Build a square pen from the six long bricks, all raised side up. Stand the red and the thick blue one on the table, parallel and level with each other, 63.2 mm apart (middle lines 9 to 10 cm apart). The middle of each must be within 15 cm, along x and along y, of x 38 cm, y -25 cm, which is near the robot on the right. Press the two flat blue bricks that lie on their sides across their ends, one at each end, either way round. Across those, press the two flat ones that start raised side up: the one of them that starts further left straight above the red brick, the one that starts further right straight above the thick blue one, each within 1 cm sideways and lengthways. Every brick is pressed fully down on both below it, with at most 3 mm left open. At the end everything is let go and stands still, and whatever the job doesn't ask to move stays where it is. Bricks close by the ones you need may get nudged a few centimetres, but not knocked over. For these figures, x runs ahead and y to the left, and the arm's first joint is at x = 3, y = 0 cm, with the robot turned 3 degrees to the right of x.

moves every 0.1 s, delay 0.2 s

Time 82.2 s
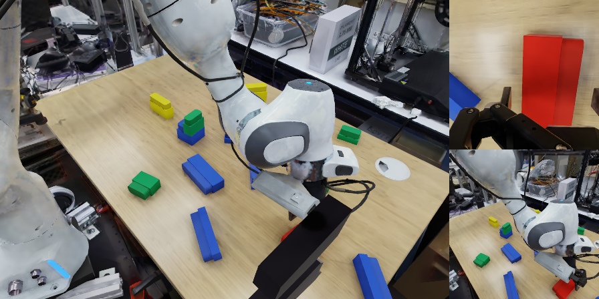C542 R547650346514597482439523576087e452509352

R506503499501501500484
R506501499501501500486
R506501500
R505500500
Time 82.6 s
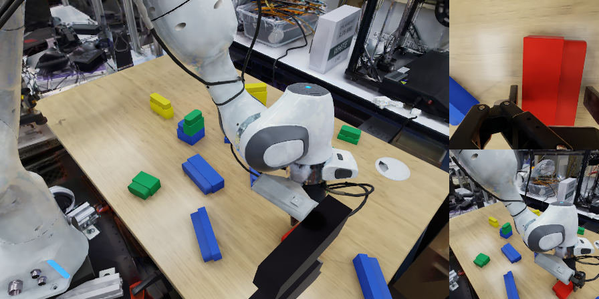C542 R547651345514597481439523576072e453509352

R505500500
R504501500
R503501501
R501501502
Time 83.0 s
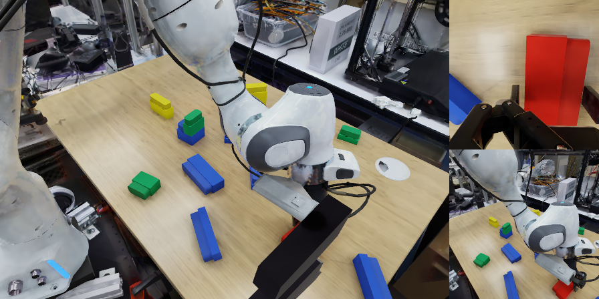C542 R548651345514597481439523576070e454510352

R500501502
hold
R498500500500499501460
R498499499500499501460
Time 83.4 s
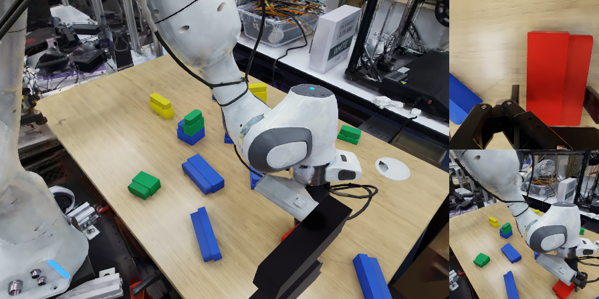C542 R549651345514597482440523577070e454510352

R498499499500499501460
R498499499500499501460
R498499499500499501460
R498499500500499501460
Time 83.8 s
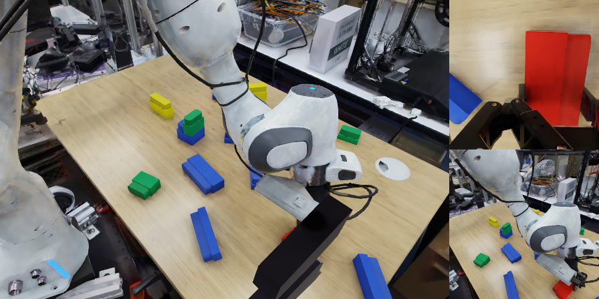C542 R549651345514597482440523577057e454510352

R498499500
R498499500
R498499500
R498499500
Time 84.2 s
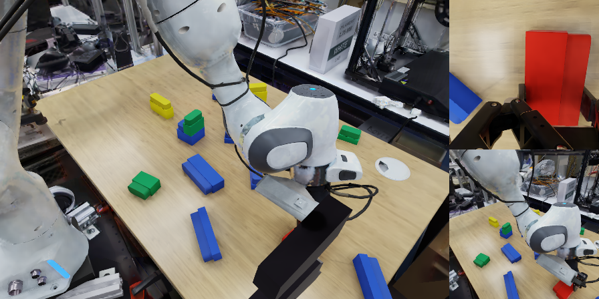C542 R549651345514597483439522576057e454510351

R498499500
R498499500
R498499500
R498500500
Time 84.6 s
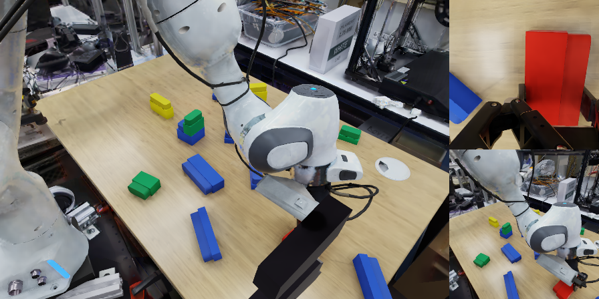C542 R549651345514597483439522576057e454510351

hold
R498494500
R498488501
R495482502502498502490
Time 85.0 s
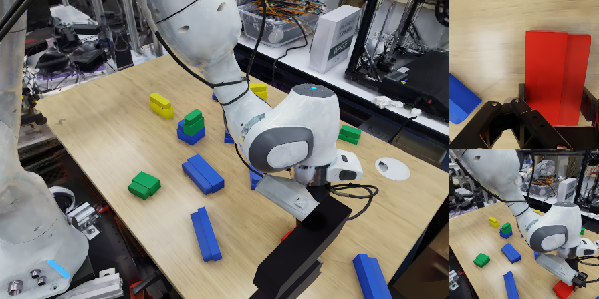C542 R549651345513598482439522576057e454510351

R492477503505495503490
R485479504510490507490
R479483504513486510490
R474488503514484512490
